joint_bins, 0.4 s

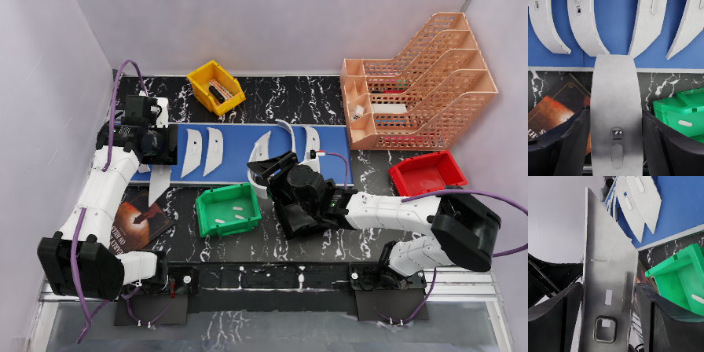R joints 60 77 35 21 23 94, 234 38 182, 77 55 -33, -21 -28 -94, 48. L joints -7 70 66 -54 -5 -4, 275 283 189, 54 3 -84, -1 -100 -4, 45. Camera -203 36 946, 49 -2 -87, -2 -100 1

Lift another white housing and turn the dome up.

136 119 110 156 135 144 17 98 156 142 139 101 111 1
